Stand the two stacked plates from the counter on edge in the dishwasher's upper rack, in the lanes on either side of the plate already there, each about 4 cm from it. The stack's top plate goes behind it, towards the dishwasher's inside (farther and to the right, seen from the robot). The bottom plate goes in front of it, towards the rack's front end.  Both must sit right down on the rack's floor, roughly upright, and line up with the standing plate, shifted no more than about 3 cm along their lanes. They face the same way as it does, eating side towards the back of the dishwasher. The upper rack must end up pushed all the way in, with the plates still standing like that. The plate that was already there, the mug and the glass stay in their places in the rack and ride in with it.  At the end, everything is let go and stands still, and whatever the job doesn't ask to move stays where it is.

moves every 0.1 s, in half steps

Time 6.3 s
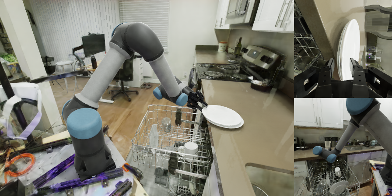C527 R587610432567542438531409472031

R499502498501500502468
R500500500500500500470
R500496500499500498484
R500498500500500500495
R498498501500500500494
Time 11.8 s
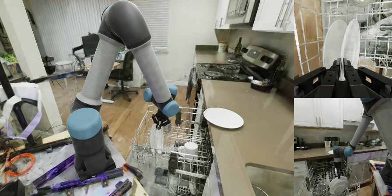C527 R519653439478597505594522475005

hold
hold
hold
R500500500498498501514
R500500500498498501513
R500500500500500500513
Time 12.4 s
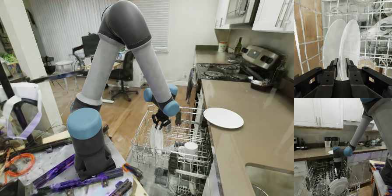C527 R520653439478597505594522475017

hold
hold
hold
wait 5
R503492501
R504486500
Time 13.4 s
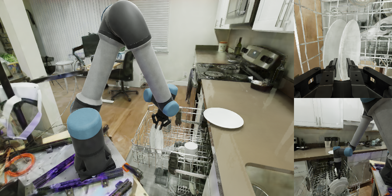C527 R519652439478597505594522475019

R514466496498500497500
R522450493496500490500
R545424488493500474500
R559412484491500460500
R576400478486500445500
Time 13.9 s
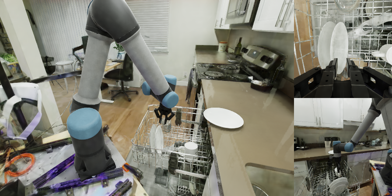C527 R528638437495600500597504474019

R581398474484500439500
R587402473482500431500
R589410472482500431500
R590424471481502429513
R593434471481502429513
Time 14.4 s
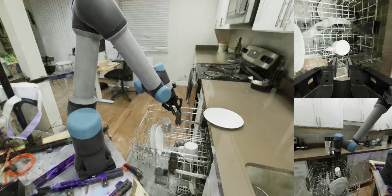C527 R549617430547587487584451477025

R593446471481500429513
R595450470480498427500
R584458472481500436500
R575462476482500443500
R552474485489500460500
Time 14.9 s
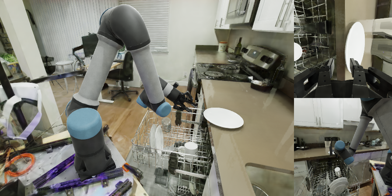C527 R569606424584550477548413487032

R536484489492498472500
R516494495497500488500
R508498497
R500502500
hold
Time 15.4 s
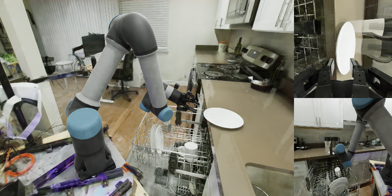C527 R572604423588542476540409489032

hold
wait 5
R508510497
R514520496
R528540492
R537550491
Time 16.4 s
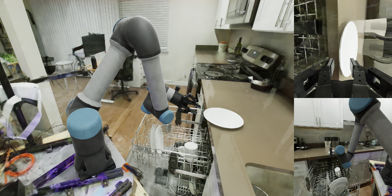C527 R575609423588542476540409489032

R542542487
R537526488
R533508488
R531504489
R523500492
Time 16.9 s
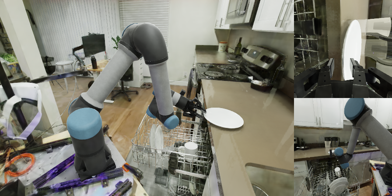C527 R582614421588542476540409489032

R517502494
R508502495
R506502494
R502500496
hold
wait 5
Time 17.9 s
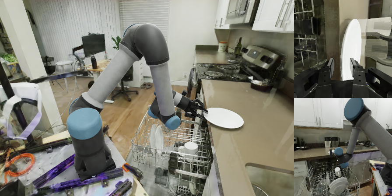C527 R584614420588542476540409489032

R500500500500500500468
R500500500500500500468
R500500500500500500469
R500500500500500500484
R500500500500500500494
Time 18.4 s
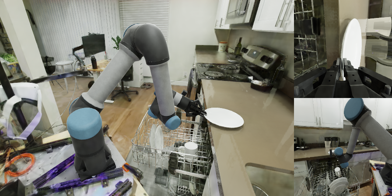C527 R584614420588542476540409489006

R500500500500500500494
R500500500500500500494
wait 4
R500492500
R498484501
R489464502499500503494
R480450506
R452434514503500508494
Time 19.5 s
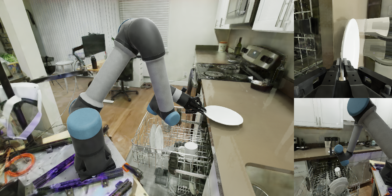C527 R582607421587543476542410489006

R430432521504500510494
R396434531505500516494
R378442535506498517494
R362450541508498523494
R362456541508498528494
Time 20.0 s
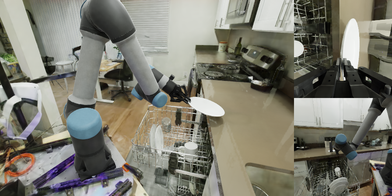C527 R558595428580557478555418486006

R365462541511500540494
R371468540515500550494
R377476538519500564494
R382482538522500571494
R382494538524500578494
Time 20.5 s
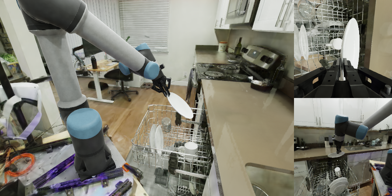C527 R529590436545589488586454478006

R379502537524500578494
R377520538524500578494
R376530539522502576494
R391538534518502565494
R407538529516500554494
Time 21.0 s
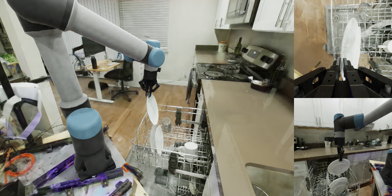C527 R501596444488599504596512474006

R441532519510500534494
R461528513507500522494
R484516505501500509494
R492508503
hold
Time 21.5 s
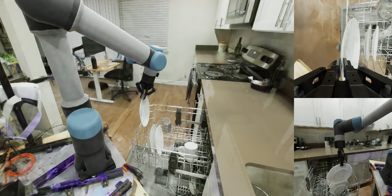C527 R495600446475597507593526475006

hold
hold
R503512501
R504522500498502501494
R508552497497504502494
R510576496494504502494
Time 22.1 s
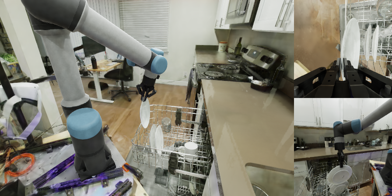C527 R496606446475596507593526473006

R513602494
R514610496
R513610494
R511606495
R510594494
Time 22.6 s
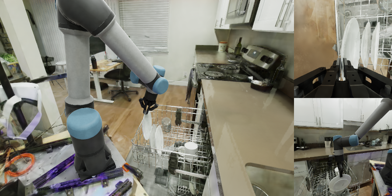C527 R499629445475597505593526473006

R510586496
R508578495
R508576495
R507570493
R507564496
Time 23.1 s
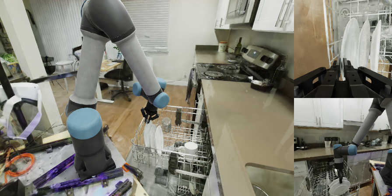C527 R501646445475597505593526473006

R504552495
R502542496
R502528496
R501520497
R501510497
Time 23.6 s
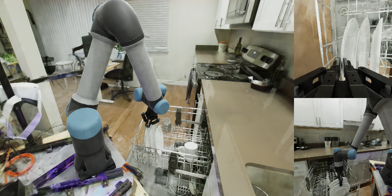C527 R502653444474597505593526473006

R501504497
hold
hold
R499500498498500501514
R499500498498500501507
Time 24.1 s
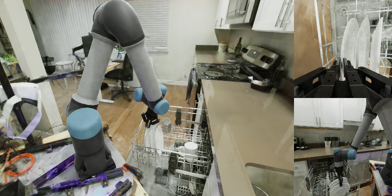C527 R502653444474596505592526472010

R500500500500500500507
hold
hold
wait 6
R502492499
R504484500
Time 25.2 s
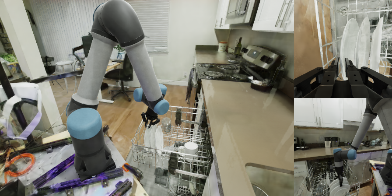C527 R502653444474596505593526473013

R501470509500500496500
R496460519498500489500
R469464548495498474500
R447472569493498464500
R423496592490496452500
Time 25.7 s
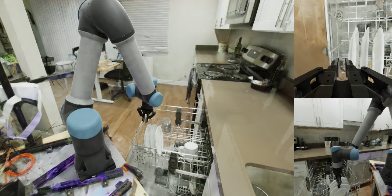C527 R496646453491600502596510473013

R418510598487498446500
R421536596486498445487
R434548590485500448487
R463566561489498460488
R483572540491500468500
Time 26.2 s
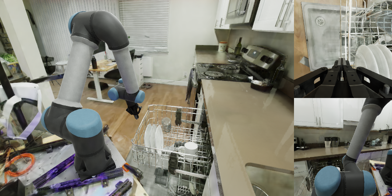C527 R482656471529595492592470475001

R506576510494500480500
R514574503496500483500
R517556496497500492499
R511540498498500494499
R504516500
